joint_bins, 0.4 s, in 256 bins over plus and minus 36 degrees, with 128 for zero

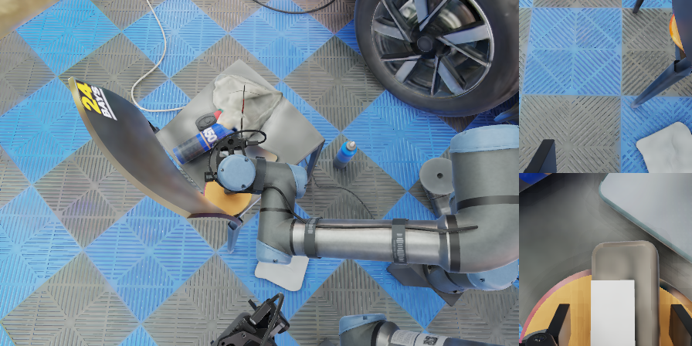R joints -49 -119 -86 -55 75 78, 665 79 464, 29 -8 -95, -62 -78 -13, 63. L joints -44 -53 -110 -84 71 40, 370 299 756, 49 3 -87, 3 -100 -2, 88. Camera 400 207 1383, 22 -21 -95, -70 -72 0

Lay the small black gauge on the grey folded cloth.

128 128 128 129 128 128 18 128 128 128 128 128 128 255
